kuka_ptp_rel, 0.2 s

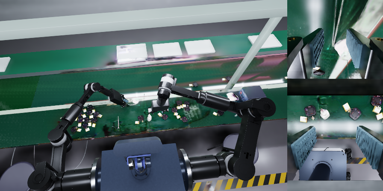R joints 23 65 -92 98 93 67, 387 -131 255, 24 1 -97, 1 -100 0, 56. L joints 10 82 -32 68 -65 63, 597 76 50, 10 -49 -87, 98 19 0, 32. Camera -119 -17 1246, 54 -3 -84, -10 -99 -3

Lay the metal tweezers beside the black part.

R: GRIP(59.4)
L: PTP_REL {A1 0.84, A2 1.70, A3 2.10, A4 -0.07, A5 0.40, A6 1.13}
L: GRIP(33.2)
